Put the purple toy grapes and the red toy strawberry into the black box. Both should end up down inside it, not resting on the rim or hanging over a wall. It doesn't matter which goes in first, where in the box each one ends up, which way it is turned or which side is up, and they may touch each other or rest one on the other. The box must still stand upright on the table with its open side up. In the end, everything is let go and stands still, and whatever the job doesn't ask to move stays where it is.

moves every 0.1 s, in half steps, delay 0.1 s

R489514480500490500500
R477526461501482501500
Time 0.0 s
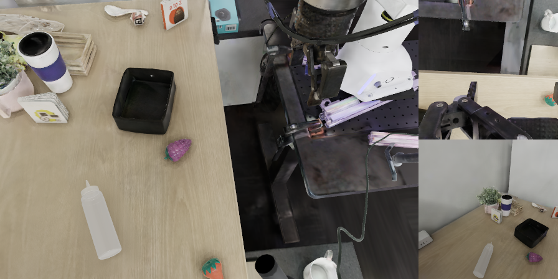C562 R541616330505599491518490402088e636520399

R465540440501472501500
R455550424501466501500
R450552415501462501500
R456540431503468500500
R455540430503468500500
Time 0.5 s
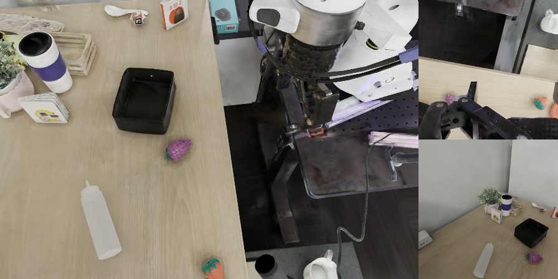C562 R536624320504600492535491407088e624515393

R452540427501466501500
R448544420503462503500
R458536432501470501500
R456538428501470501500
R454540425501466501500
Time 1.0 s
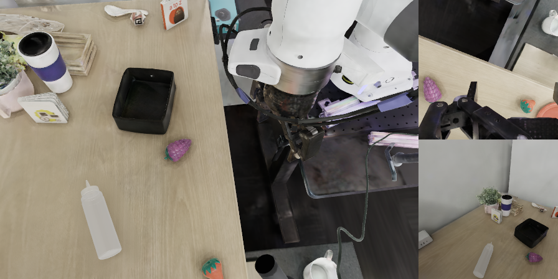C562 R530631310505600495551493414088e607512384

R450544418501462501500
R458536430501470501500
R455540427500470500500
R452544424499468501500
R448548417500462503500
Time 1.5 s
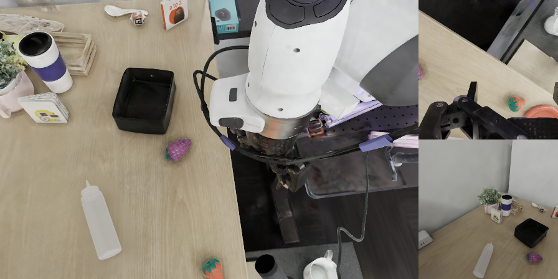C562 R523639299504600497566495425088e592514376

R458540430499470501500
R458544427499470501500
R455546424499466501500
R451550420500462503500
R461540433500470503500
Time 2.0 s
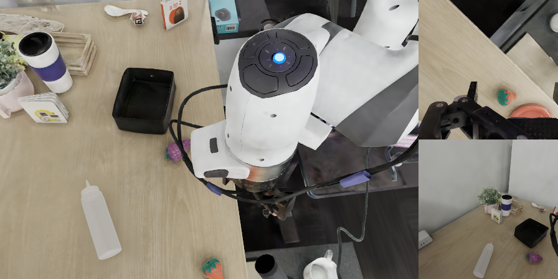C562 R517647289503600498579497439088e578518369

R458546430499470501500
R455550430500468503500
R451554422500464503500
R451560422500464503500
R454562428500466503500
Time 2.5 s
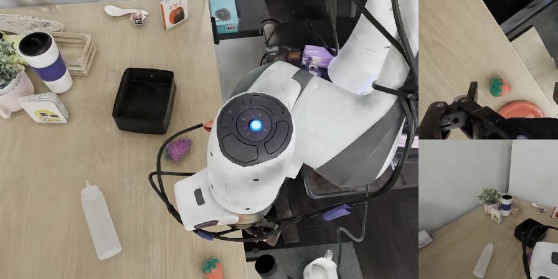C562 R511656278502600500589498455088e566525361

R455558438500470503500
R459548448500474503500
R464536457500480503500
R468528464498482504500
R472522471498484504500
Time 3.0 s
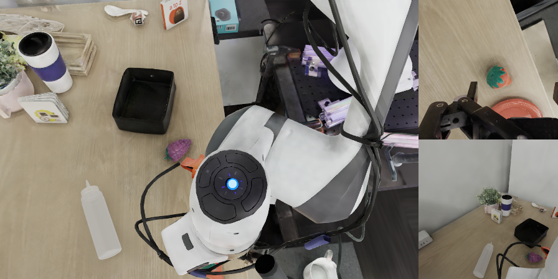C562 R507665270502600500594498467088e558533355

R475518477498486504500
R478516480498488504500
R478514480500488503500
R479514481500488503500
R479514481500490503500
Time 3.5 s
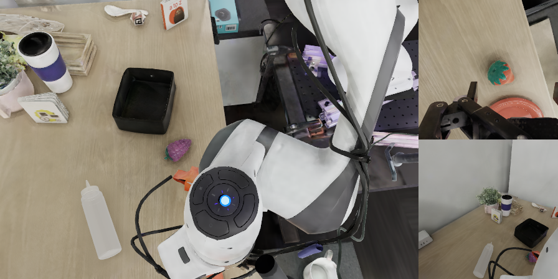C562 R506668268502600500596498472088e555536353

R481510485500492503500
R483504488500494503500
R485500490500494503500
R485498493500496506500
R486498494501496504500
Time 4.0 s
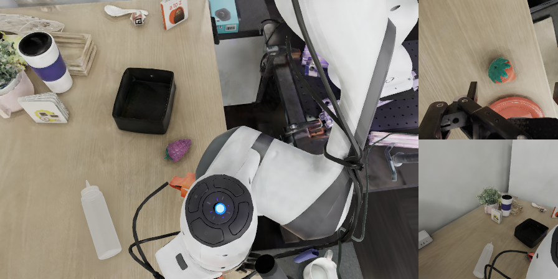C562 R505670267502600500597498474088e554538352

R487498493
R490498493
R493498496
hold
hold
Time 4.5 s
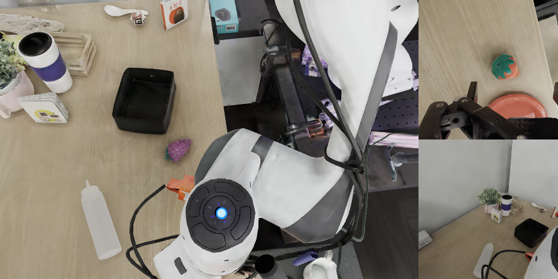C562 R503670266500600500597500476088e554539351

hold
hold
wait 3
R501520501500492500500
R499542499500482500500
R497566497499474499500
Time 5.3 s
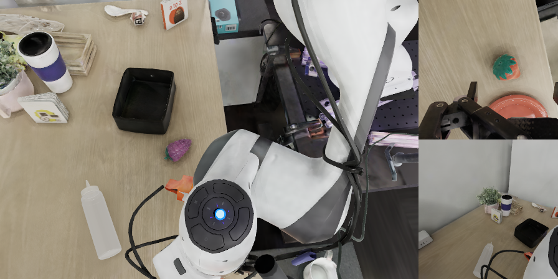C562 R503671266500600501598500478088e553539351

R494578494497472500500
R493574490494476500500
R493564490494484500500
R492550488494492500500
R492538488496496501500
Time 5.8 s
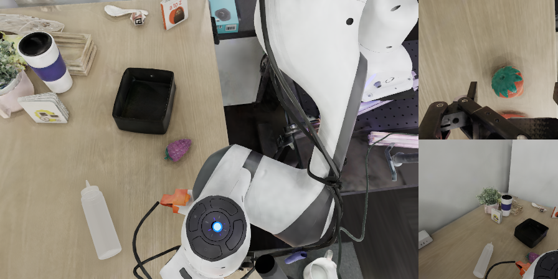C562 R504684267501600502600499493088e549546348

R493530487
R495522489
R496520487
R496520490494500503500
R496520490494500503500
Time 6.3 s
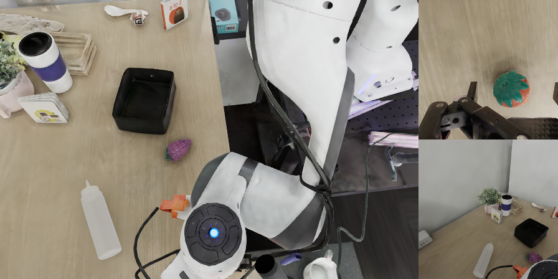C562 R503688267501600502600499494088e547549346

R496522490
R496518490
R496512490
R496506490
R496502490
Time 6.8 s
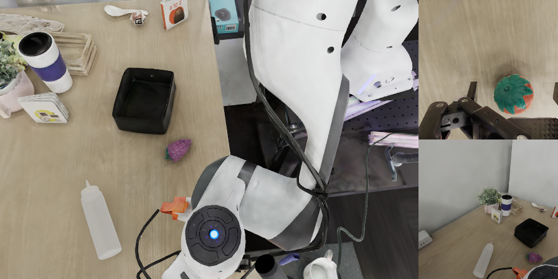C562 R503691267501600502600499494088e546551346

R497500491
R499502493
hold
hold
hold
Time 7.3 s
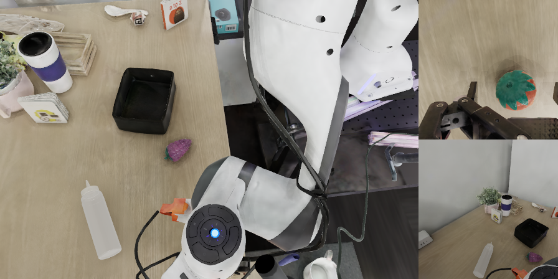C562 R502691265500600500600500494088e546551345

hold
hold
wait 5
R501498501500502500460
R501498501500502500460
R501498501500502500460
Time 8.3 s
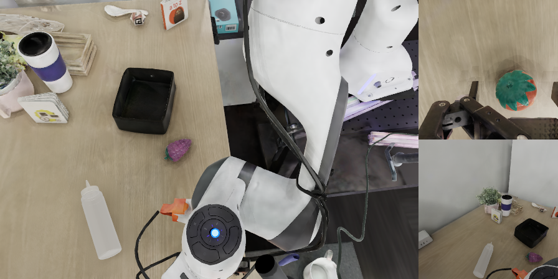C562 R502691265500600500600500494080e546551345

R501498501500500500460
R501498501500500500460
R501498501500500500460
R500498503500500500460
R501500504500500500460
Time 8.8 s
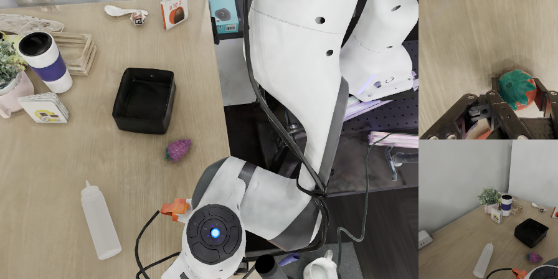C562 R502691265500600500600500493043e546551345

R501500504500500500460
R501500504500500500460
R501498504
R501498504
R501500504
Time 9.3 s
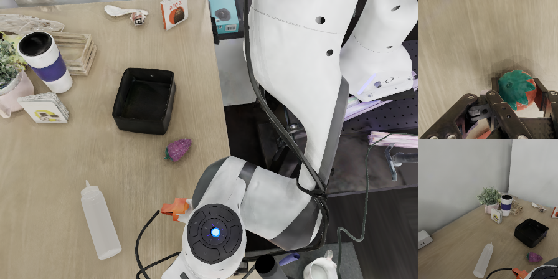C562 R503691265500600500600500493043e546551345

R500500503
R499474501
R499450501
R499414501
R500382506
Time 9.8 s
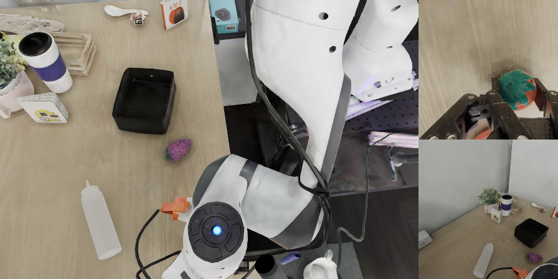C562 R502689265499600499600501494043e547549346

R498364521
R495356535
R489380558502498493490
R483406572502496493490
R483432577500496492490
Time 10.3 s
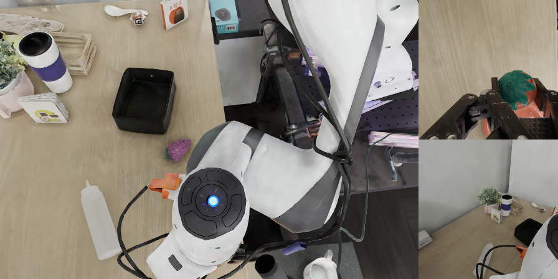C562 R498668270497600500600503491043e553538354

R481458582500494492490
R480474583499494493490
R477482583499494493490
R487486556496494493490
R482486553494494494490
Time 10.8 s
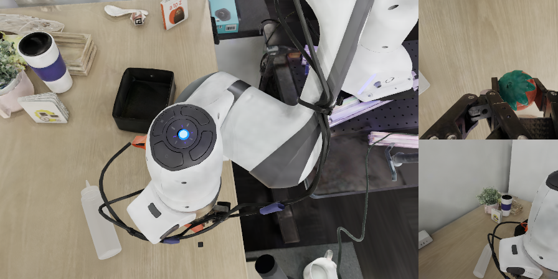C562 R491662288498600503600502491043e556531363

R479486553494494494490
R472486563493494496490
R476488548494494497490
R472488552494494497490
R472488554494494497490
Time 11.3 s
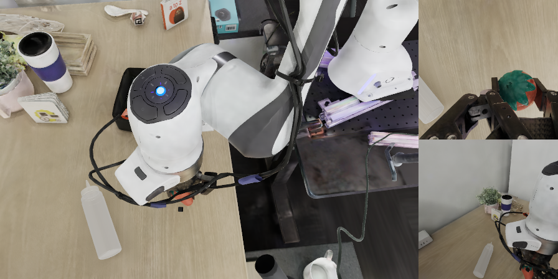C562 R486662301499600503600501492043e556529368

R466488566494494497490
R472488549493494498490
R469488552493494498490
R469488554493494498490
R464488564493494498490
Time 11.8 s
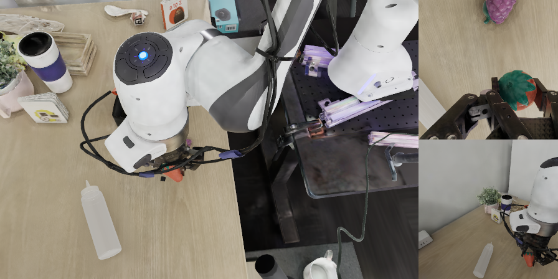C562 R481662312499600503600501492043e556527372

R469488549493496498490
R466488552493496498490
R465488553493494498490
R460488563493494498490
R468490547493494498490
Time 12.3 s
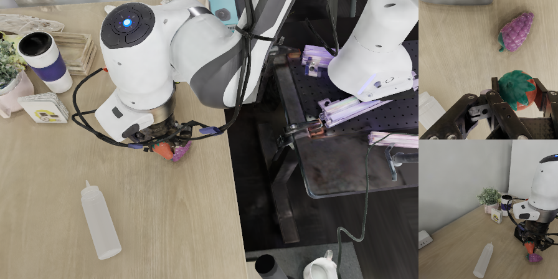C562 R475662325500600503600501492043e556527376

R466490552493494498490
R465490553493494498490
R459490561493494498490
R465490547493494498490
R462490550493494498490
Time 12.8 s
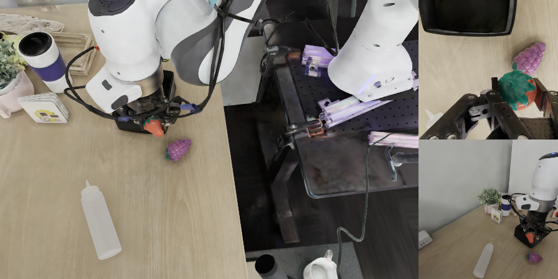C562 R469662339500600503600500492042e555527380

R458490551493494498490
R452488560493494498490
R458488543493494498490
R455494540493494498490
R457498533493494498490
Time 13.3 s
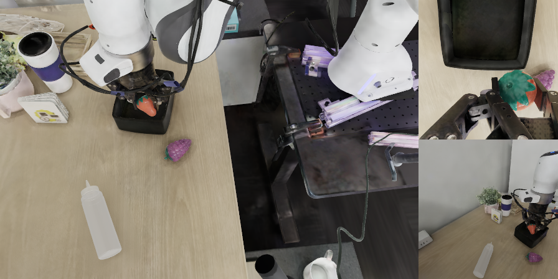C562 R463661354500600503600501492042e554527385

R458502529493494498490
R458506526493496498490
R461508520492496497490
R464508506492494497490
R466512499492494497490
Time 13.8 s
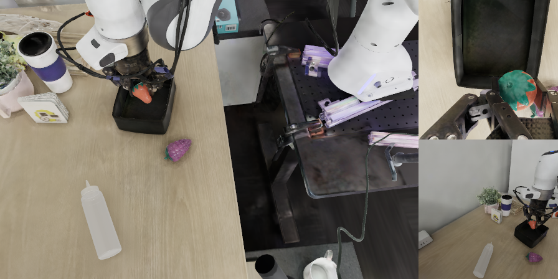C562 R460662362499600503600501492042e553527387

R469514494492494497490
R470516492493494498490
R469518494493494498490
R469518496493494498490
R466518496492494500490
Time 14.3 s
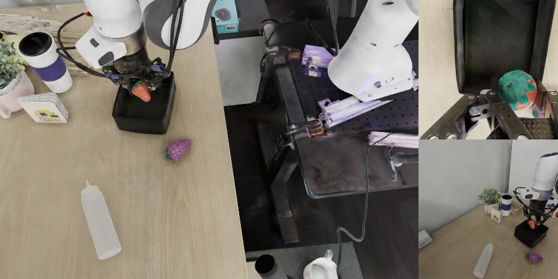C562 R459664363500600503600500492042e551528387

R468514495492494500490
R469510491492494500490
R472506488493494501490
R472504485493496501490
R474502484494496500490
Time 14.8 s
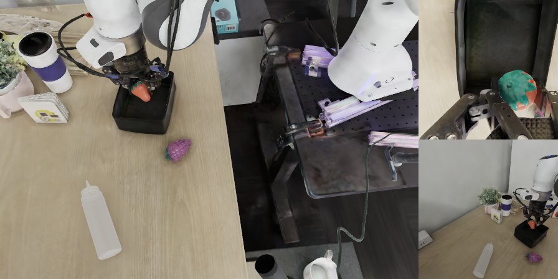C562 R458665365500600503600500493042e550530388

R478504485494496500490
R483504488496496498490
R493504490
R500500494
R504498496
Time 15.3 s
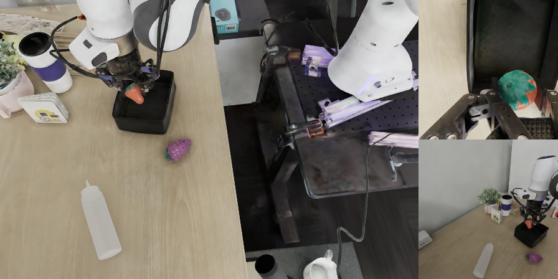C562 R454666363499600500600501495042e548531388

R507496499
R507496502
R506496503
R504496504
R504496504
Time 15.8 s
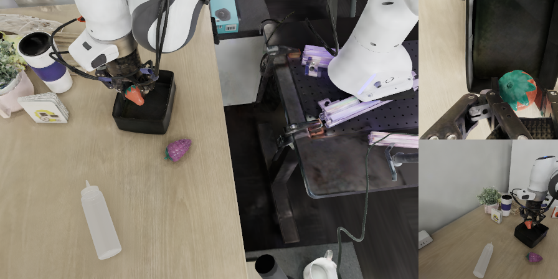C562 R455666362500600500600500495042e547532388

R503496503
R503496503
R503496503
R506518503
R507540502
R507566502
R506584500
R499586501
